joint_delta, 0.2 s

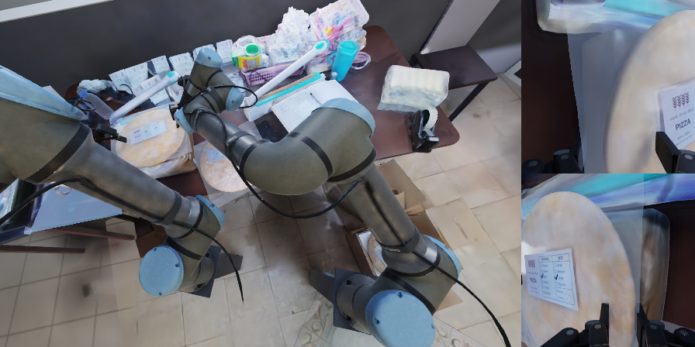R joints -36 -147 -52 -53 127 32, 513 452 108, -30 57 -77, 35 -68 -64, 27. L joints -20 -113 -95 -83 70 47, 392 682 105, 24 -45 -86, 39 -77 50, 70. Camera 81 -6 749, 38 14 -92, 17 -98 -8

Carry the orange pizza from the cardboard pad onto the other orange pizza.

R502499505502502504473 L500500500500500500499
